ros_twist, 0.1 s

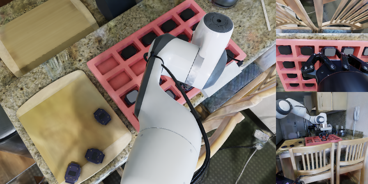R 646 -223 43, -4 0 -100, -60 80 2, 61. Camera 308 -38 848, 35 0 -94, 0 -100 0

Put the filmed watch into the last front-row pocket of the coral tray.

twist: {linear: {x: -0.003, y: 0.001, z: 0.001}, angular: {x: 0.03, y: 0.02, z: 0.00}}
gripper: {position: 0.050}
